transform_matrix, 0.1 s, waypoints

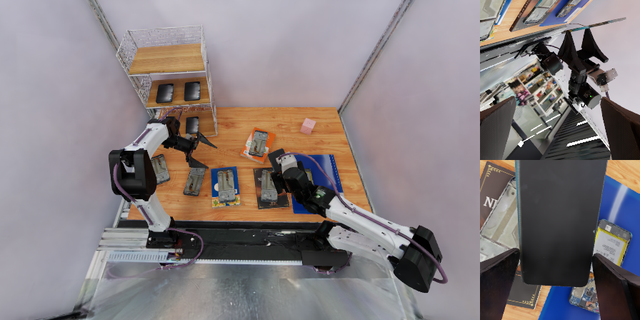R 239 -177 122, 79 15 -59, 34 -91 23, 76. L 302 153 189, -4 -84 -54, 68 -42 60, 84. Camera -114 11 864, 51 2 -86, 2 -100 -1
right matrix: 0.505 0.338 0.794 0.239 0.379 -0.913 0.148 -0.177 0.775 0.226 -0.590 0.122; gripper: 0.076
left matrix: 0.736 0.676 -0.042 0.302 0.342 -0.424 -0.838 0.153 -0.585 0.602 -0.544 0.189; gripper: 0.084

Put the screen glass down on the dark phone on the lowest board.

right matrix: 0.362 0.357 0.861 0.252 0.414 -0.889 0.195 -0.153 0.835 0.286 -0.470 0.139; gripper: 0.062
left matrix: 0.752 0.658 -0.038 0.302 0.335 -0.431 -0.838 0.150 -0.568 0.617 -0.545 0.193
